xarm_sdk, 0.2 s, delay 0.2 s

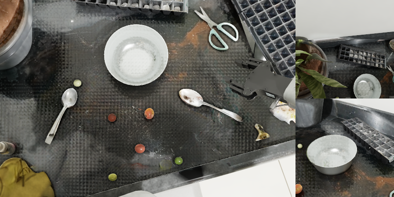R 296 -286 129, 61 50 -62, 64 -77 1, 41. L 410 94 515, 29 -25 -92, -17 -96 21, 62. Camera 144 -33 873, 19 -7 -98, -25 -97 2
right.set_servo_cartesian([295.7, -286.2, 128.7, 179.0, -51.9, 40.4])
right.set_gripper_position(568)
left.set_servo_cartesian([410.0, 94.3, 514.5, 167.3, -18.9, -5.8])
left.set_gripper_position(850)

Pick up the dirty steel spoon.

right.set_servo_cartesian([249.5, -275.0, 92.2, 179.9, -50.9, 47.5])
right.set_gripper_position(462)
left.set_servo_cartesian([382.6, 45.8, 479.6, 165.2, -17.5, -7.6])
